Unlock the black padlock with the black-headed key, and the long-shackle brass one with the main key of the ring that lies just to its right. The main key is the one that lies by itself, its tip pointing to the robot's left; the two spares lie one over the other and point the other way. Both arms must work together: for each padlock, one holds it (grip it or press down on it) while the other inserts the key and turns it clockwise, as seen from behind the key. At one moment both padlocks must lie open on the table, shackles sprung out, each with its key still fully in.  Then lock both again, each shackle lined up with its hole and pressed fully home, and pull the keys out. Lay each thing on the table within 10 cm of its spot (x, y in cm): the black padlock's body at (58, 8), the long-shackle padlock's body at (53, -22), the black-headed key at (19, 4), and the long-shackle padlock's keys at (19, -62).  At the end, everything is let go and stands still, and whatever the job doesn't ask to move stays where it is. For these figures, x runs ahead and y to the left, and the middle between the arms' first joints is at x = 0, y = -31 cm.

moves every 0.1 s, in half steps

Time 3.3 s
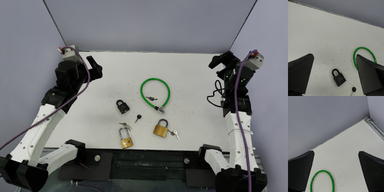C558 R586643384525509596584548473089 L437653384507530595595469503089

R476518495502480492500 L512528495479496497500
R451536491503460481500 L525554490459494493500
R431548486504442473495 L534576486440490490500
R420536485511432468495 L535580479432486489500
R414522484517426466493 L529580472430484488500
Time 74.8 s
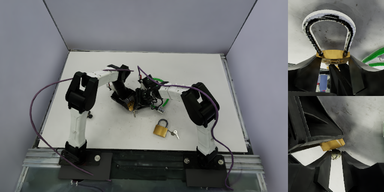C558 R484724370441579515580555522020 L478726373519596482566501575057

R497496487496500513500
R497494487496500513515
R500494487496500513514
R520490468495500511511 L503498504
R548492443491500505500 L502496510
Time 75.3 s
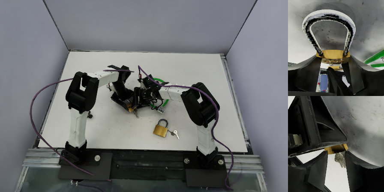C558 R483722371437575518577559524034 L478727372518596480567503574057

R549492442504496500500 L490500520
R544496442512490493500 L477506533
R528516452521486486500 L463510548506498501490
R523542458525482477500 L456516558508496502490
R517556457529480472500 L450520565507494504490
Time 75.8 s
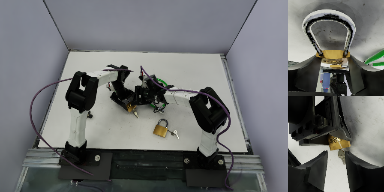C558 R483714372433567531574555539034 L476727372520596478568503573057

R517558461530480470500 L450524565507494504490
R518556469535482470500 L458524557507496504490
R519552476537484471500 L464524551507498504490
R520554478537484469500 L470522543507498504490
R519556480537484469500 L473520540507498504490
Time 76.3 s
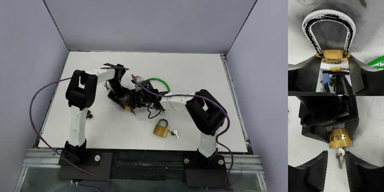C558 R477714373434560545572535560034 L472729376520595478568503573057

R520558483536484469500 L477516538507496504490
R522566482532484467500 L480514537509496504490
R529574477522488469500 L480514537509496504490
R531584473516490468505 L482512536509496504490
R532590471514490467505 L482512536509496504490
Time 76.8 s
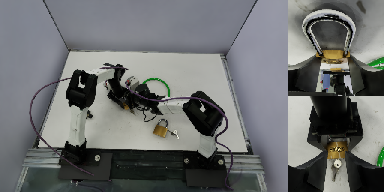C558 R473711377433549556569514571036 L471730377520595478568502573057

R529590472514490467500 L483512534509496504490
R533588469507490468500 L485510526507496504490
R539588466499494470500 L491508518506498505504
R545588464491496473500 L496508509
R545590460486496473500 L497508505
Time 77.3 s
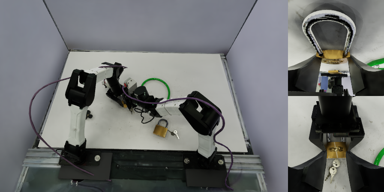C558 R472711378433543560568502574038 L469730381520596481567501575057

R544594457482496473500 L499508502
R544594457482496473500 L499506502
R541588458481498475500 L500506500500500500520
R532568467486498479500 L500506500500500500519
R522540478489498486500 L500506500500500500516
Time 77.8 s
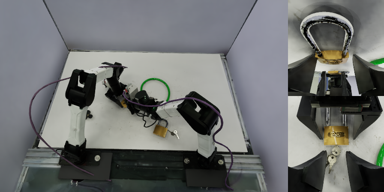C558 R476721374437553557567500575038 L469730381520596482567500574075

R512516490495500493500 L499506497
R505504498 L499506497
L499506497
L499506497
R499494502 L499502497
